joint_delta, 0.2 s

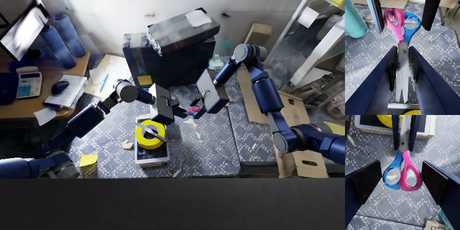R joints -51 92 77 -69 30 105 -81, 525 -100 174, -7 37 -93, 98 20 0, 59. L joints -115 -98 136 -80 -40 64 38, 519 -49 157, 9 -72 -69, -99 -13 0, 15. Torso joints 571. Base. Head 0 57. Camera 120 2 776, 54 0 -84, 0 -100 0

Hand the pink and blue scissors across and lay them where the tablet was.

R500500500500500500500498 L500500500500500500500491 B500500500 E500499
